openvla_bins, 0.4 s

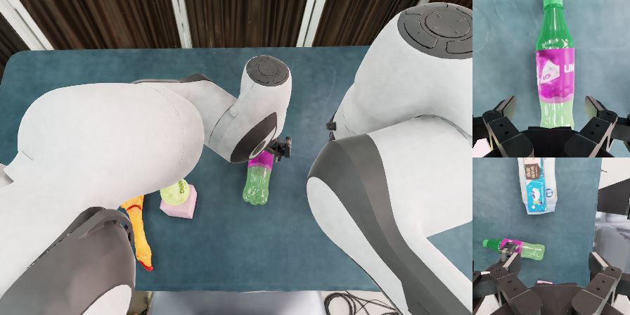R 163 27 569, 1 39 92, 2 92 -39, 85. L 53 -7 849, 1 40 92, 98 19 -9, 85. Camera 875, -1 -40 -92

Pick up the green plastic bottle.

133 128 125 128 128 128 255 133 130 129 127 126 123 255
